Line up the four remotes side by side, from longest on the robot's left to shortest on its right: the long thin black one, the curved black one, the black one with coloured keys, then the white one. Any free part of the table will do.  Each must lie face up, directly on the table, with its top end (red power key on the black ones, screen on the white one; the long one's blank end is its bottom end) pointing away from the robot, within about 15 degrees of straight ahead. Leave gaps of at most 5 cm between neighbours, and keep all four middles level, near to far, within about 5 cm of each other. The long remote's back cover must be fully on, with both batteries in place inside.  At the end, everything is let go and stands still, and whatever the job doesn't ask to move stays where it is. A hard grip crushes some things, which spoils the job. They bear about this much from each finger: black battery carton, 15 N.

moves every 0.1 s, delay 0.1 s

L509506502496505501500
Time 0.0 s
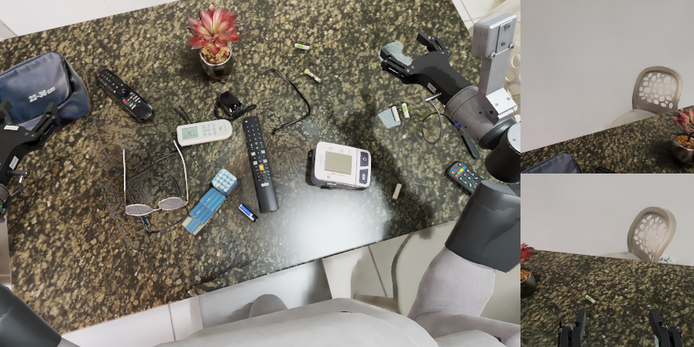C574 R566630347460527588591502541071e576655225 L407625316508525597600501492071e435652194

L518513503491510501500
L529521505486517503500
L537525507483522505500
L540528507481524508500
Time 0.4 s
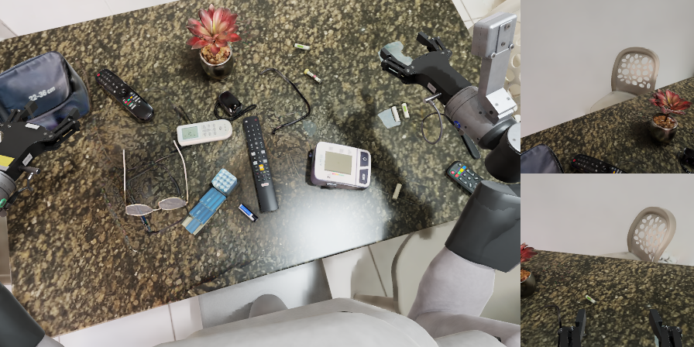C574 R566630347460527588591502541071e576655225 L416632317524539589597500474071e426649195

L540529507481524510500
L540530507482524512500
L540529508483524513500
L537527508485523514500
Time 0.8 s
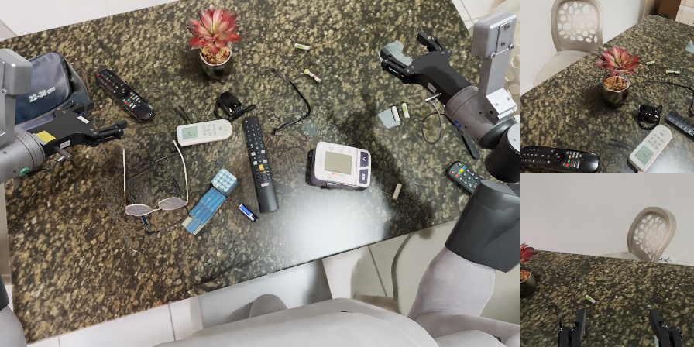C574 R566630347460527588591502541071e576655225 L436646320545567559579500439071e404634208

L534525508487521514500e476458548
L533523507489521514500e485460549
L530524507490521516500
L535524508491522517500
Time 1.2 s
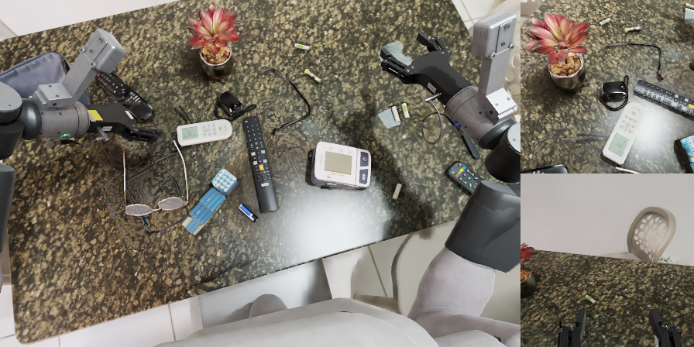C574 R566630347460527588591502541071e576655225 L448656322545582535561500421071e397622224

L540525509491523518500
L540525509492524518500e525468560
L539525509494523519500e530461557
L528520509497518517500
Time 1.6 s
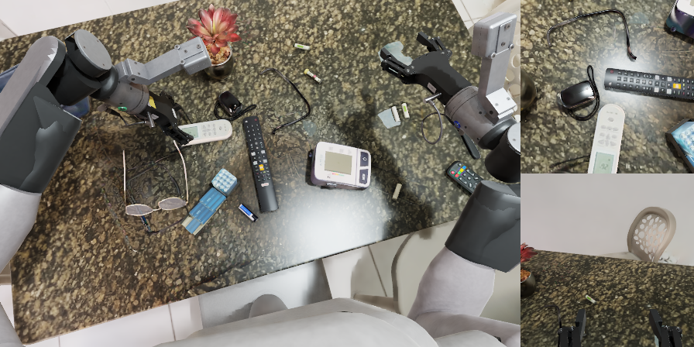C574 R566630347460527588591502541071e576655225 L463667325531594510532499405071e404612246

L522514507499515513500
L511508503499508507500
L504502501499502502500
hold
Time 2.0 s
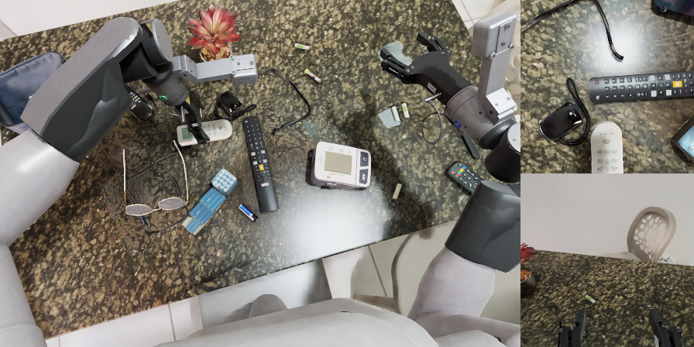C574 R566630347460527588591502541071e576655225 L470672327518598503516500401071e412604258

hold
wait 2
L497510501500501500500
L494519502500502500500
L495528501
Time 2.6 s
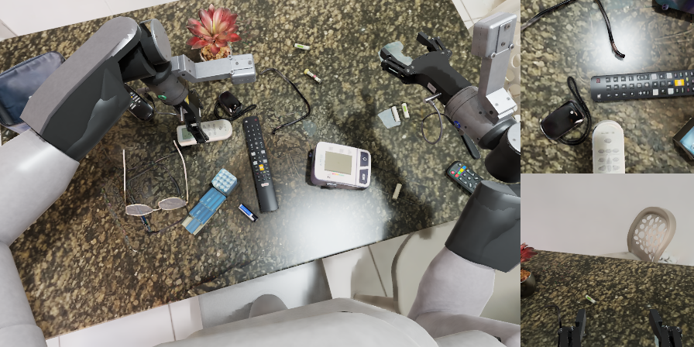C574 R566630347460527588591502541071e576655225 L469674327519598503515500401071e412605258

L498532500e502502501
L500527498e502497502
L497519499
L499509501501500501460
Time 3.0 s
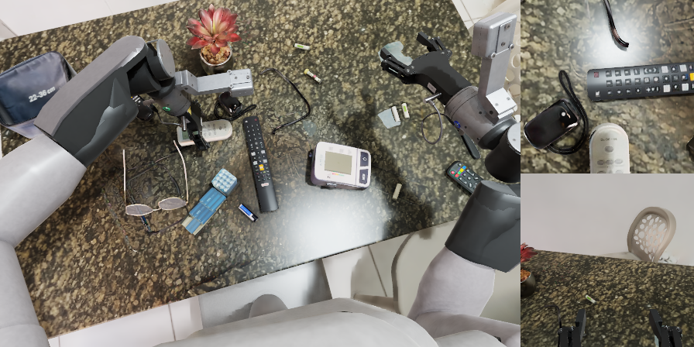C574 R566630347460527588591502541071e576655225 L468684327519598503515500401071e413606258

L500506500500500500460
L500503500500500500465e500491503
L500502500500500500484e499488504
L498500499500501502483
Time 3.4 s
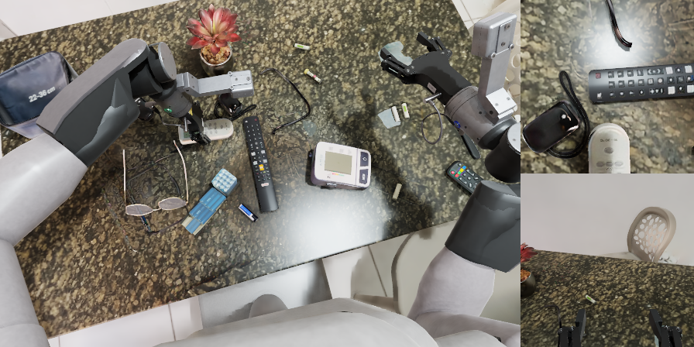C574 R566630347460527588591502541071e576655225 L469686328520598503515500401041e413605259

L498498499500501501483
L499489499
L499480500
L500478502e496479503
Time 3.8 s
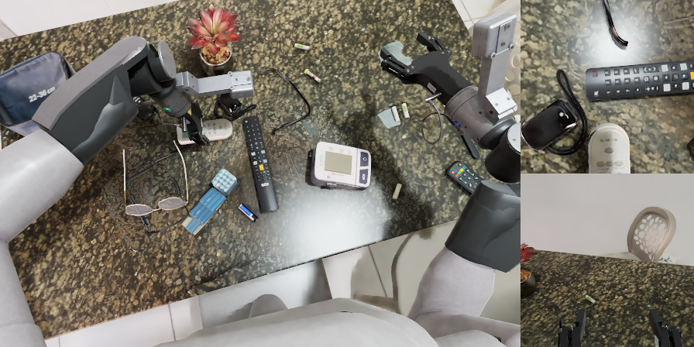C574 R566630347460527588591502541071e576655225 L468683327518598502514499401041e413602259

L500481502e497479503
L497490503
L498497501
hold
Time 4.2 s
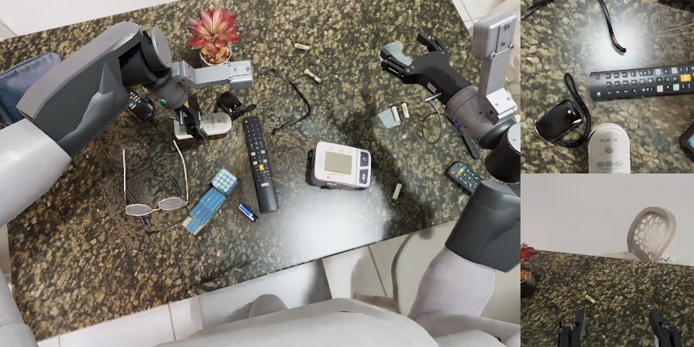C574 R566630347460527588591502541071e576655225 L469677327519598503514500401041e411596260

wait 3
L498489496500502501490
L496478492500505500490
L489473478501514500490
L482475466501522500490
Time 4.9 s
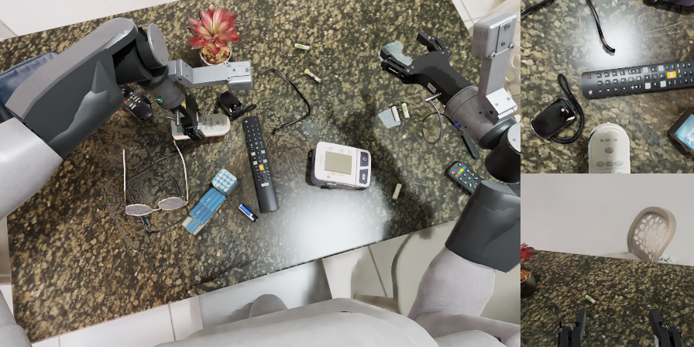C574 R566630347460527588591502541071e576655225 L467671323519598501504500400041e407591257

L478481456500526501490e471469476
L477486455501527501490e473469474
L475491454501528501490
L475494453500528501490
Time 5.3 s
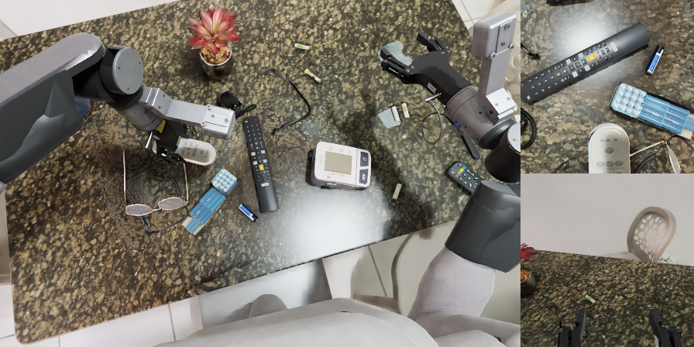C574 R566630347460527588591502541071e576655225 L460665307518598495471501404041e398583248

L476496452500528500490
L477497452500528500490e481485469
L477499452500528500490e484484469
L476498454500528501490
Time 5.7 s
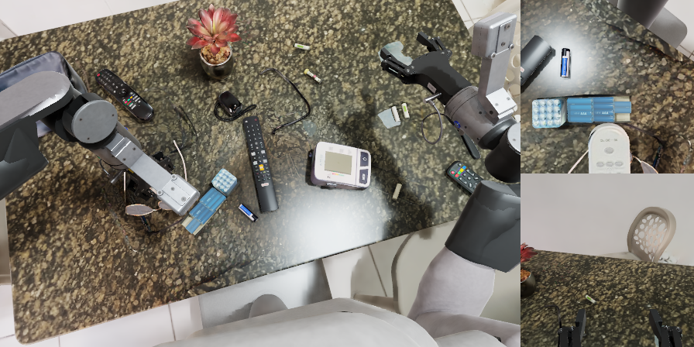C574 R566630347460527588591502541071e576655225 L451664285514598487431501428041e389579234

L476500453500528501490
L477502453500528500490
L478507452500527500490
L479512453500527500490e491500465
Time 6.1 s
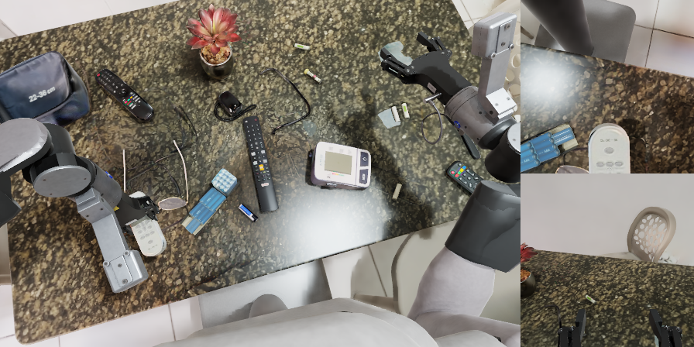C574 R566630347460527588591502541071e576655225 L443665268508598484410500457041e385578222

L486527466499518500490e496500482
L492538481499509500490
L496539490499504500490
L499535494
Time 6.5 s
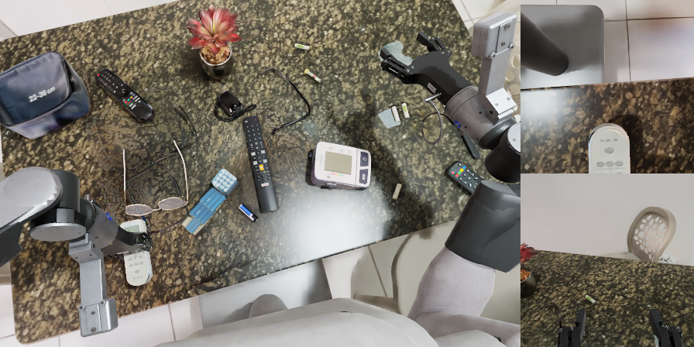C574 R566630347460527588591502541071e576655225 L438676257504599484402500478041e384579216

L500525497
L500518497
L500510499
L499504499
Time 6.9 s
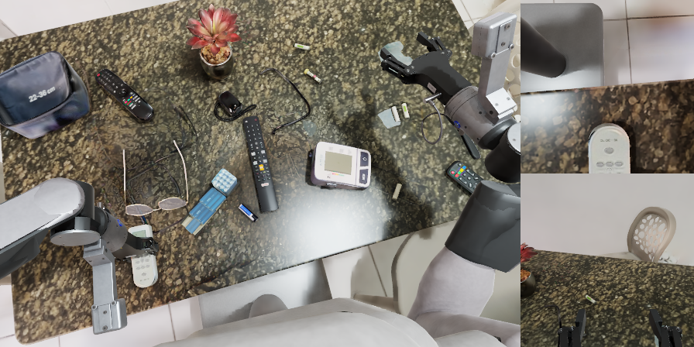C574 R566630347460527588591502541071e576655225 L438685256504598483402500479041e384582219

hold
hold
L499501500500500500518
L499501500500500500518
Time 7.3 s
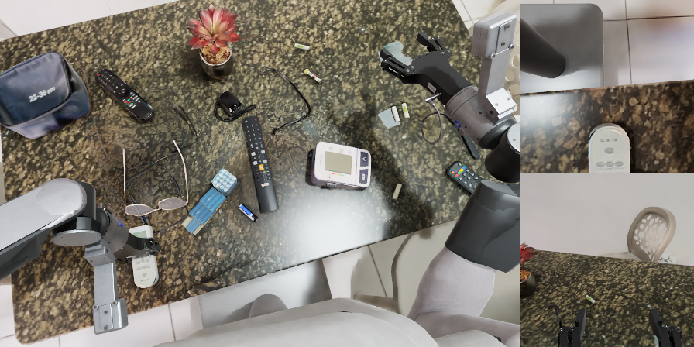C574 R566630347460527588591502541071e576655225 L438686256504598483402500479042e384582219

L500500500500500500515
hold
hold
hold
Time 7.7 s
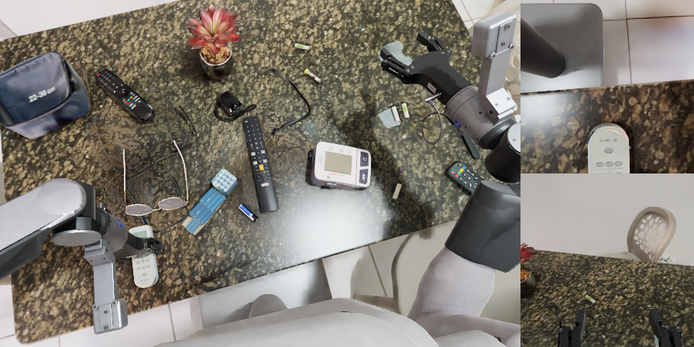C574 R566630347460527588591502541071e576655225 L438686256504598483402500479058e384582219

hold
L500488500
L500476500
L506463508
L513455514503500501500
L528466527507501501500
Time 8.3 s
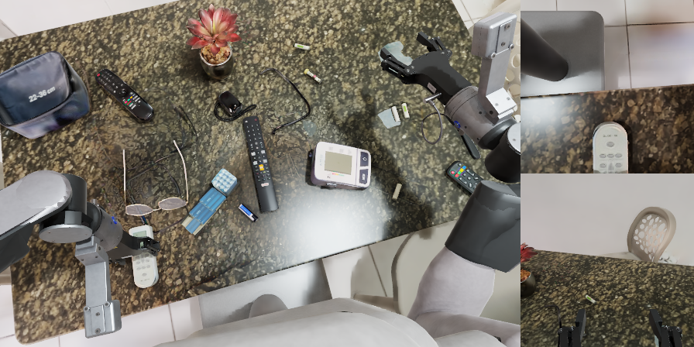C574 R566630347460527588591502541071e576655225 L440673257504598482402500478058e385578221

L541480537508501501500
L549491538507502501500e528475561
L549495539508502502500e535475560
L546498539508502503500
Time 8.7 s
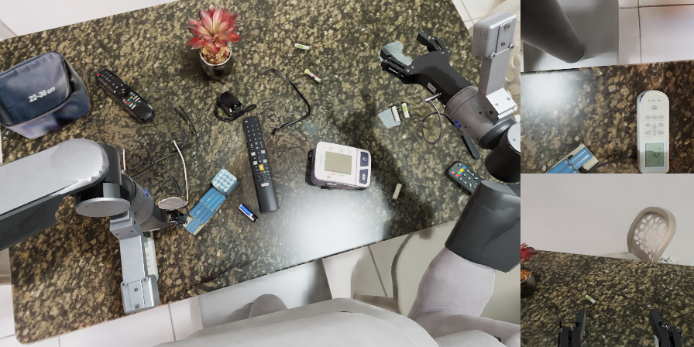C574 R566630347460527588591502541071e576655225 L457668273502600492402500479058e393572237

L548500539508501502500
L550501538507501501500
L551502537507501501500e548491541
L551503538507501501500e551491537
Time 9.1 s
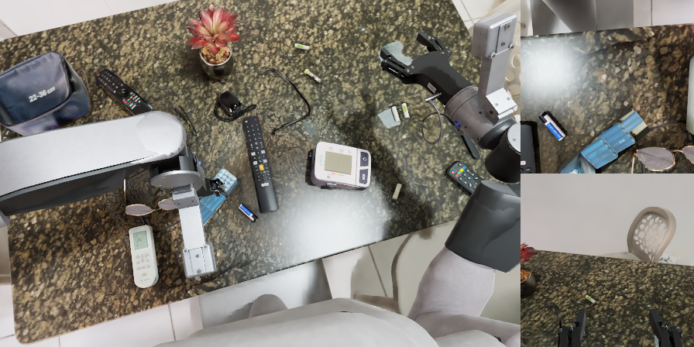C574 R566630347460527588591502541071e576655225 L476668289500600502402500479058e409569256

L548503538508501502500
L548504537507500501500
L548505535507501500500
L538508528506500500500
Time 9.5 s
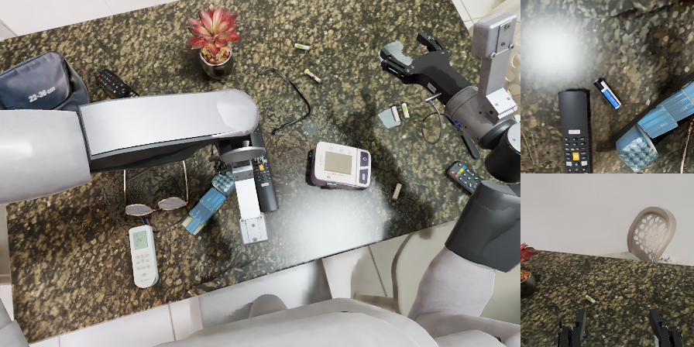C574 R566630347460527588591502541071e576655225 L494670304497599513402500480058e426569268

L528510520504500501500e533503511
L514506510e519499505
L504502504
hold
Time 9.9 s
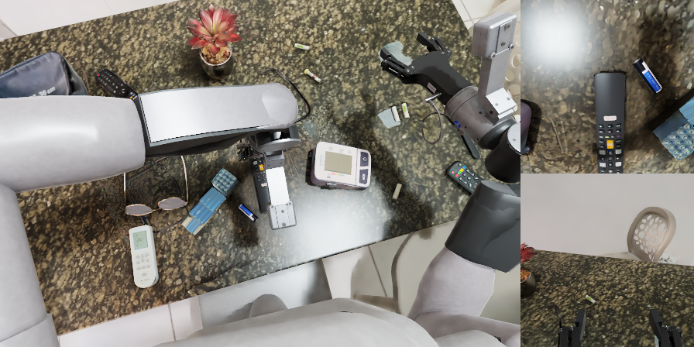C574 R566630347460527588591502541071e576655225 L501672309497599516402500480058e436570272

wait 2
L497509504
L494519508
L495529504
L498533500
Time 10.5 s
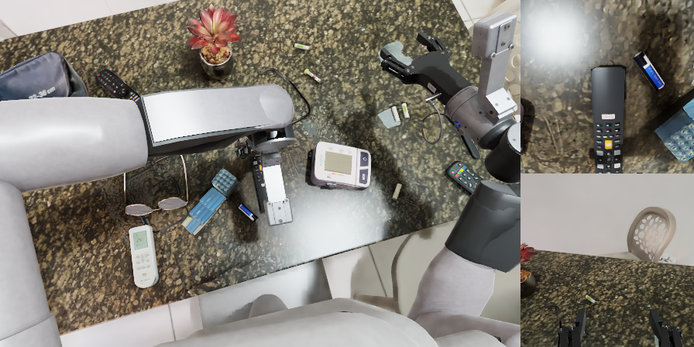C574 R566630347460527588591502541071e576655225 L500677312497599517402500480058e436572273

L500528498
L500521499
L500511500500500499460e497514500
L500505499500500499460e495511500
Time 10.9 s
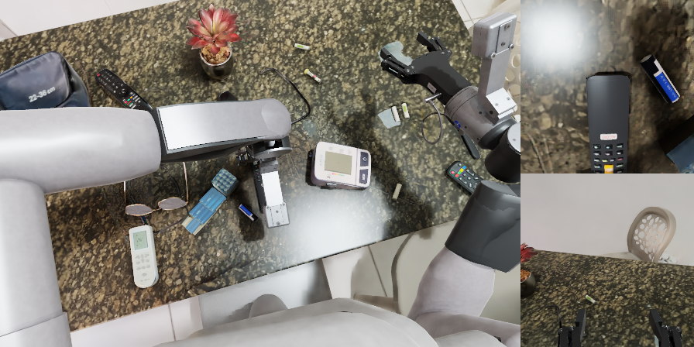C574 R566630347460527588591502541071e576655225 L499687312497599517402500481047e438578274

L500501499499500500471
L501501498499500500479
L501499499500500500479
L501497498500500500479
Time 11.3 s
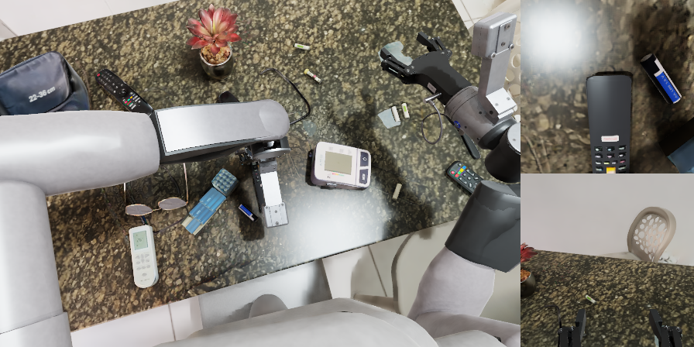C574 R566630347460527588591502541071e576655225 L499687312497599516402500480039e437580273

L500487499
L500478501
L501477503
L501481502
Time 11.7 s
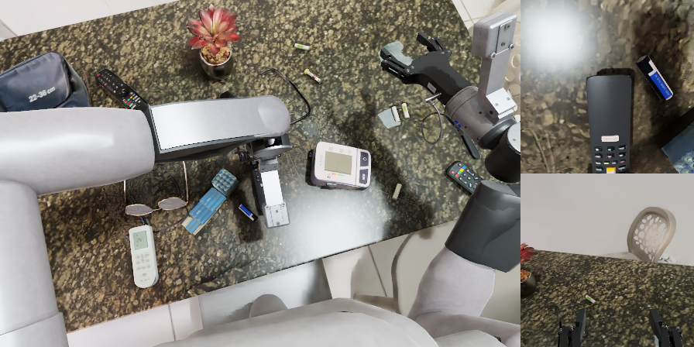C574 R566630347460527588591502541071e576655225 L499681311497599516402500480039e436577273

L500489501
L500495501
hold
hold
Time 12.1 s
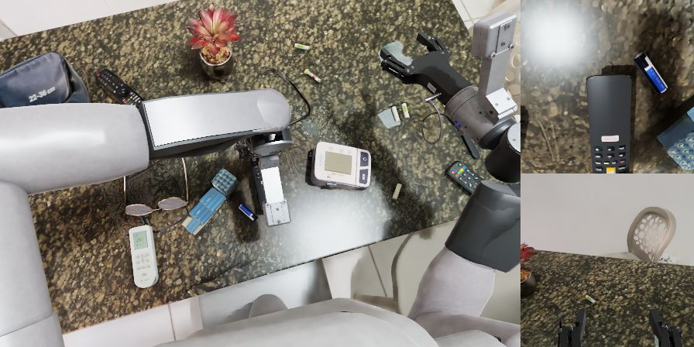C574 R566630347460527588591502541071e576655225 L499679311497599516402500480039e433574272

L495487499499500499490
L490476497498501499490
L471471493496502497490
L456472487493503494490
L443478485494502493490
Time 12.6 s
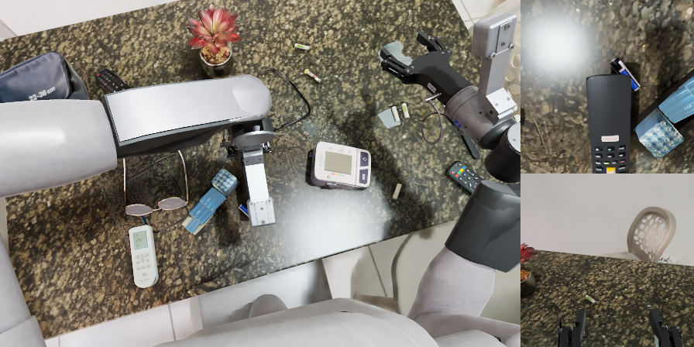C574 R566630347460527588591502541071e576655225 L489669307502600509401503484039e423570266

L440483483497502493490e440488459
L438489480500502493490
L438492480503501493490
L438495478506500494490
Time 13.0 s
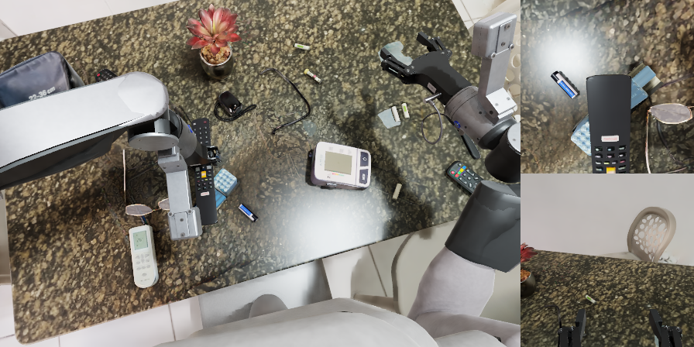C574 R566630347460527588591502541071e576655225 L466664299512599509402513488039e400568246

L439496477508499494490
L441497475509498495490e457529413
L441498474510498496490e469535407
L442499472509497497490
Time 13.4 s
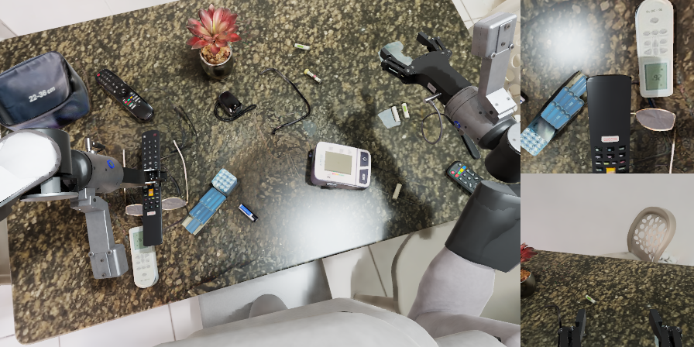C574 R566630347460527588591502541071e576655225 L444663291516597520402519490039e386574218

L443499471507496497490
L443500471505496499490
L442501470503496501490
L443500470501496503490
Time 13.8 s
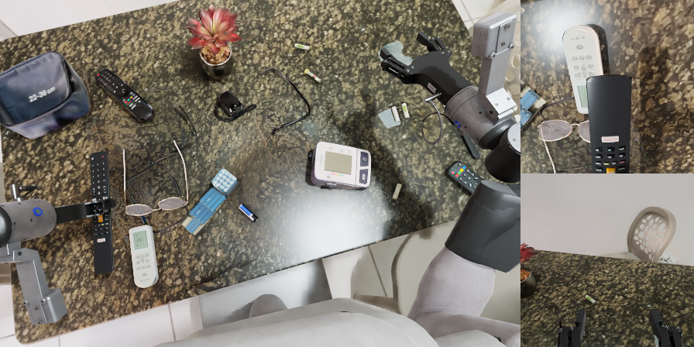C574 R566630347460527588591502541071e576655225 L418663276516594530402520490039e386586184

L443500470499495504490
L445502470497495506490e512496470
L447504470495495507490e509486479
L447512465491496508490
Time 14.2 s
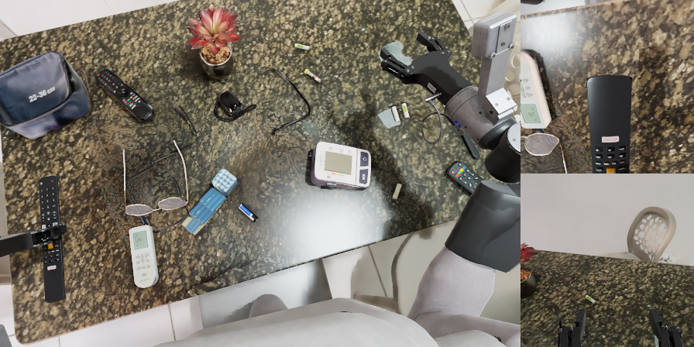C574 R566630347460527588591502541071e576655225 L399663265508596528402512485039e391590170

L447516464490496508490
L462530474492497506490
L478542483495498504490
L494543491e493488515
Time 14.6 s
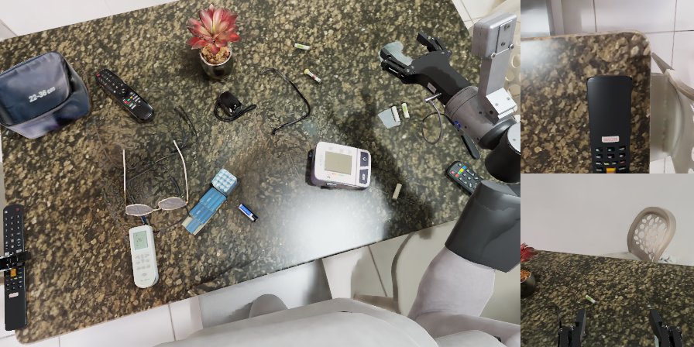C574 R566630347460527588591502541071e576655225 L381674254496598518402500479039e391583168

L500538494e492489517
L501529495
L500521496
L500511498
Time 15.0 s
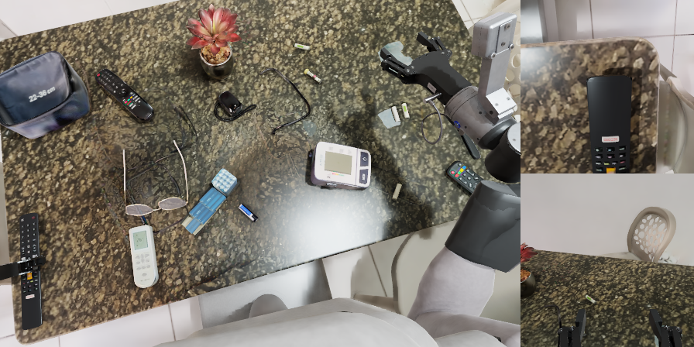C574 R566630347460527588591502541071e576655225 L380686253496599517402500479039e389581173

L501505498
hold
hold
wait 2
R508506492497499499500 L500500500500500500514
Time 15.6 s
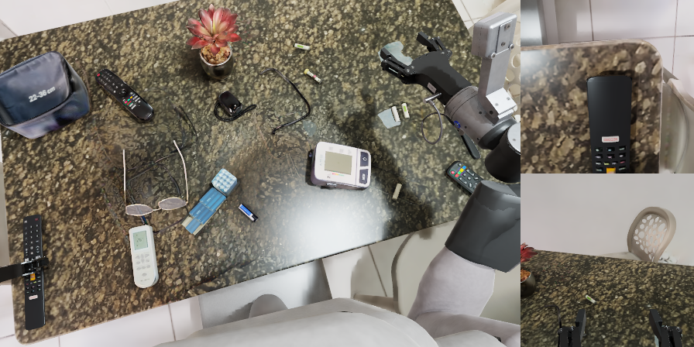C574 R566630347460527588591502541071e576655224 L380687252496599516402500479039e389581173

R517512484494497497500 L500500500500500499514
R531521474490496495500 L500487500500500499512
R539527466488495493500 L499474500
R546531462486495492500 L499455503
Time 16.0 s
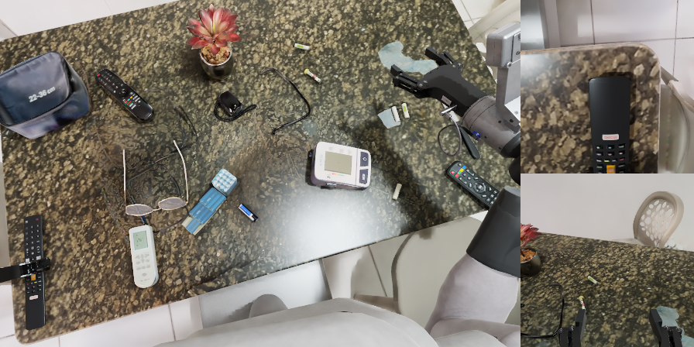C574 R575637338456539581588502547071e586651219 L381682251498599515402501479051e390580172

R546532461486495491500 L499445503
R547532461486495491500 L498454504e506485490
R546532460486494491500e545460464 L498468504e503481497
R546531459486495491500e544455465 L499486498
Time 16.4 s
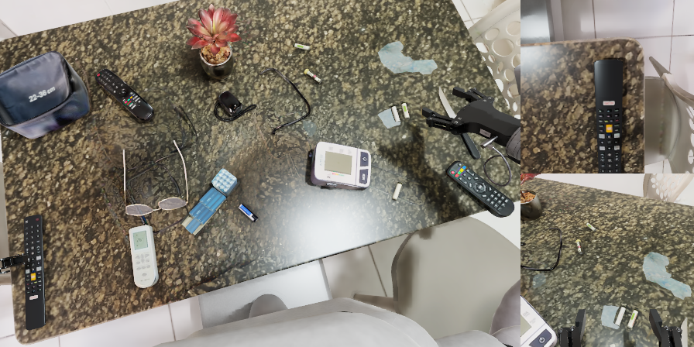C574 R590647325455555570584501554071e600643210 L381666253497599517402501479051e392578167

R548535457484495489500 L499495498
R545533458485494490500
R546531459486494490500 Le500490503
R544530460487494490500e523458482 Le500488504
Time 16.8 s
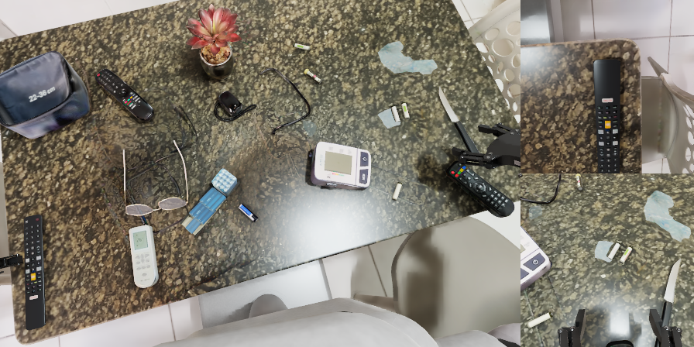C574 R610660308459575552579500562071e614627199 L380664252497599517402501479051e392575167

R543529461488495490500e522456484
R536526465489496491500
R527519473491497494500
R514509487495498497500e508483498 Le500490504
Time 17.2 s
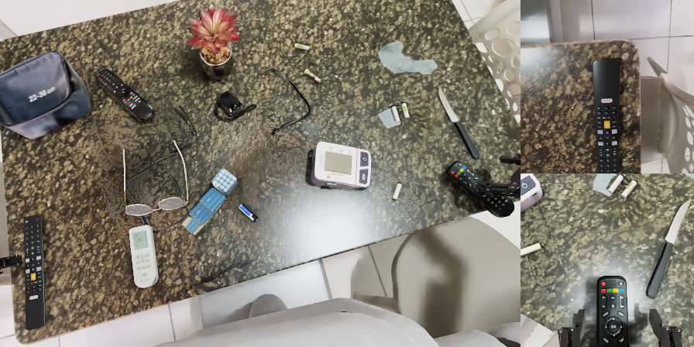C574 R623669297465584541575499566071e620616195 L380664252497599516402500479051e392573168

R505503496e505488498 Le500491504
R502501498
hold
hold
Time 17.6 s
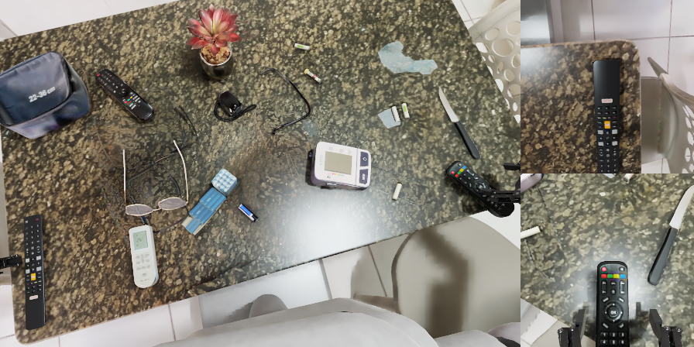C574 R626671294466586538574500567071e621612195 L380664252497599516402501479051e393571168

hold
hold
hold
hold
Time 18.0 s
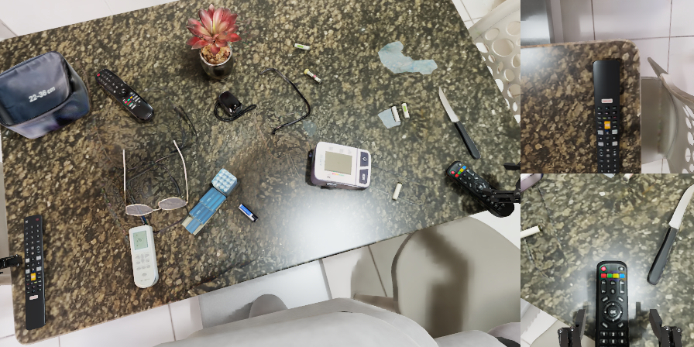C574 R626671294466586538574500567071e621612195 L380664252497599516402501479051e392571168

hold
R499510499
R497520498
R497529497e503493499
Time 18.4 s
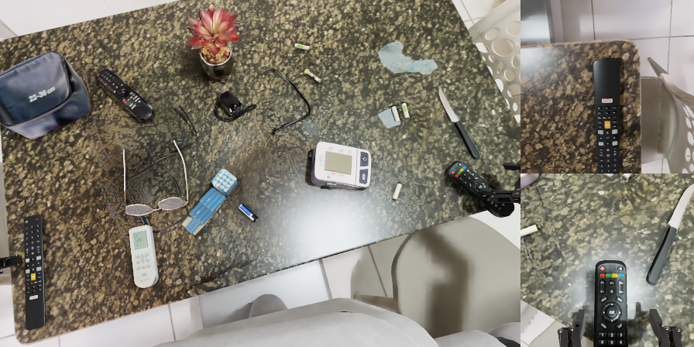C574 R626674294466586538574499567071e621612195 L380664252497599516402501479051e392571169

R498532499e505490502
R500529495
R498522496
R499512499500499500460
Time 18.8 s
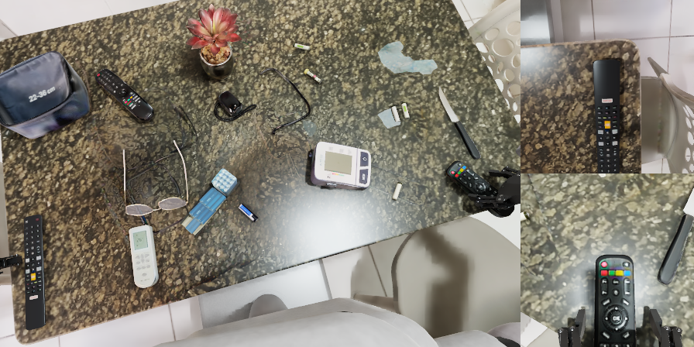C574 R626684294466586538574500567071e623610195 L380664252497599516402501479051e392571169

R499506500500499500460e505490502
R499502501500500500468e507487502
R499502497499499500481
R499500498499499500480
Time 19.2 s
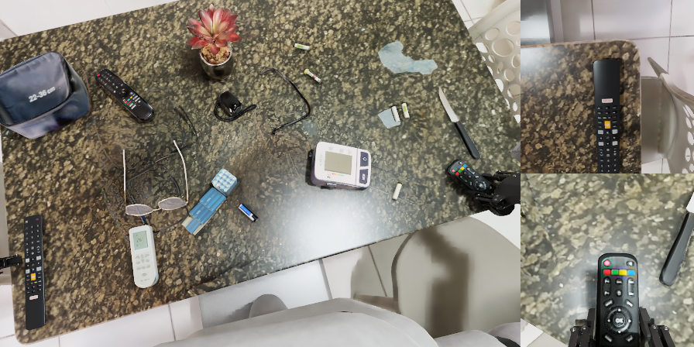C574 R626685295466586539574499568048e624608196 L380664252497599516402501479051e392571169

R499498498499500500480
R500488499
R499479500e503486496
R500479500e503485497
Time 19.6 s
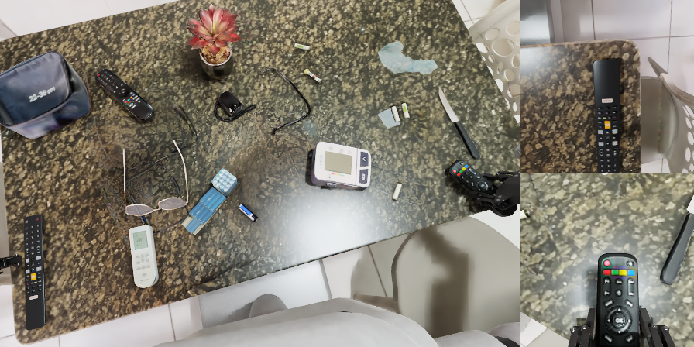C574 R625681294465586538574500567048e624606196 L380664252497599516402501479051e392571169

R500484498
R499492499
R499497500
hold
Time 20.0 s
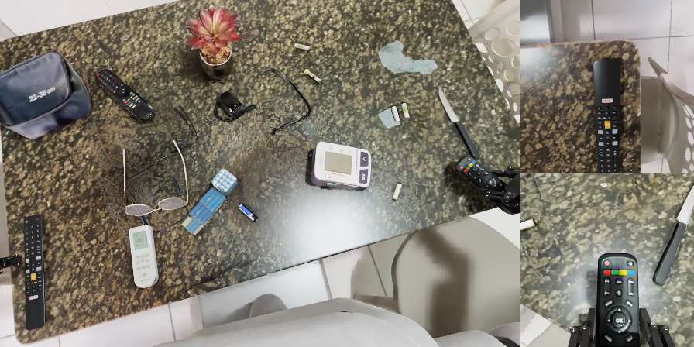C574 R626677294466586538574499568048e625603195 L380664252497599516402501479051e392571169

hold
R492491501
R484482503
R465479507501498500490
R450482510500497500490
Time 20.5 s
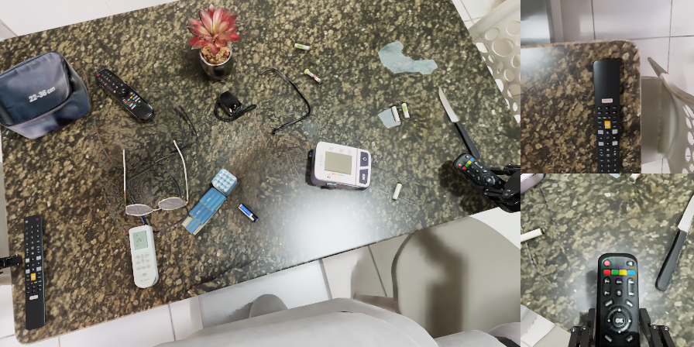C574 R621673295466586538574500568048e625602194 L380664252497599516402501479051e392571169

R440486512500496500490
R438488513501495500490
R435491513501495501490
R435492514501495501490
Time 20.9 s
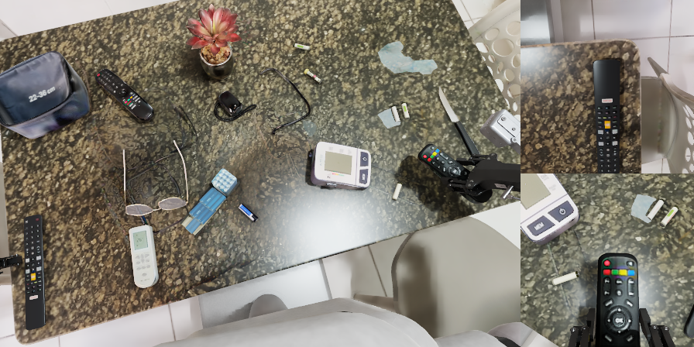C574 R596667299465586536571500570048e625604197 L380664252497599516402501479051e392571169

R434494514501495500490
R434494513501495500490
R434495513501495501490
R435495514501495500490
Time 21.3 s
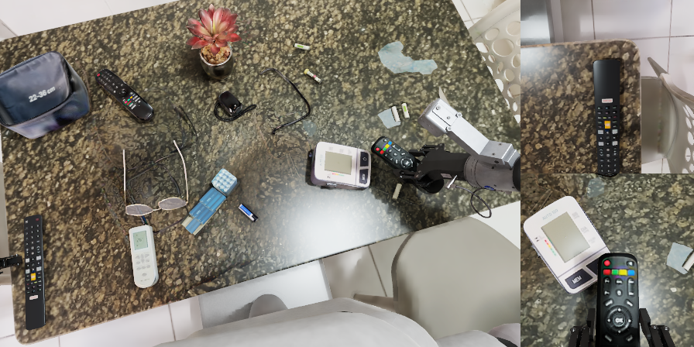C574 R574666303463586535568500573048e627608207 L380664252497599516402501479051e392571169

R440495513501495500490
R444494513501495500490
R450495513502496500490
R453494514503496501490
